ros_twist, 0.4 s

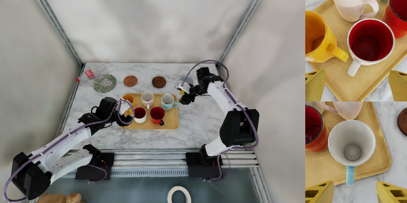R 327 -179 155, 18 58 -80, 96 -26 3, 46. L 229 129 134, 48 -48 -73, -70 -71 1, 69. Camera -109 -6 852, 50 -1 -86, -1 -100 1

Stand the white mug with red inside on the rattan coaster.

right_twist: {linear: {x: -0.002, y: 0.002, z: 0.002}, angular: {x: -0.01, y: 0.00, z: -0.01}}
right_gripper: {position: 0.046}
left_twist: {linear: {x: 0.000, y: 0.000, z: 0.000}, angular: {x: 0.00, y: 0.00, z: 0.00}}
left_gripper: {position: 0.070}
